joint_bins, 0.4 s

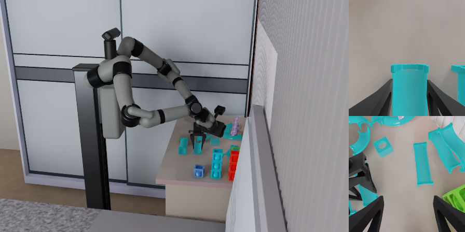R joints -25 41 -25 -106 22 42 -48, 528 -91 163, 26 69 -68, 88 -45 -12, 60. L joints -54 26 -79 -80 22 24 -37, 433 -1 36, -1 -43 -90, -100 2 0, 39. Camera 480 -1755 855, -9 93 -34, 100 10 0

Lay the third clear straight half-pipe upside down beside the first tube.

98 115 100 146 95 145 122 170 130 127 129 131 127 127 128 170
